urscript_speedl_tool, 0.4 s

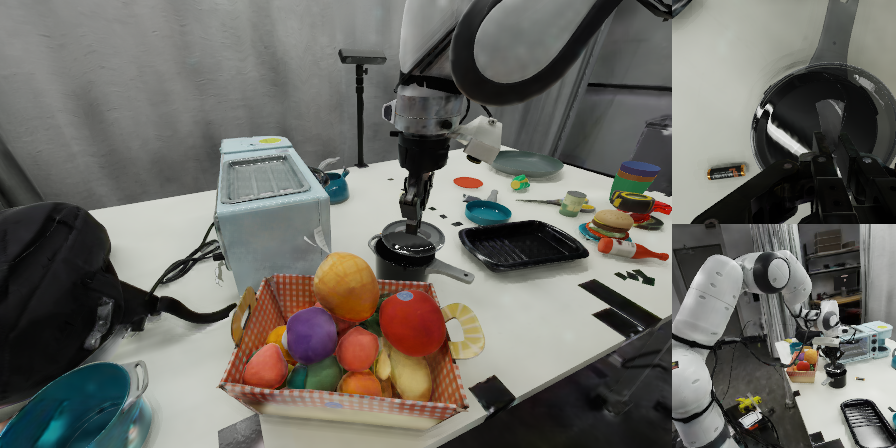R 131 264 413, 2 100 0, -47 1 -88, 11. Camera 403, -2 53 85, 100 3 0

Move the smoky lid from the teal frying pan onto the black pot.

speedl(in_tool([0.001, 0.000, 0.000, 0.00, 0.00, 0.00]), a=5)
rq_move(255)
